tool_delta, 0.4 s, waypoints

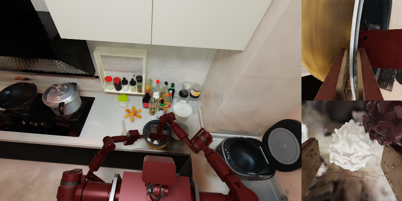R 78 1180 538, -13 98 -15, 99 12 -6, 47. L -28 1088 540, 85 42 32, 39 -91 15, 4. Camera 1224, 2 77 64, 100 -3 0

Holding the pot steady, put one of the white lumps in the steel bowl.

R500501508500500499501 L500500500500500500496
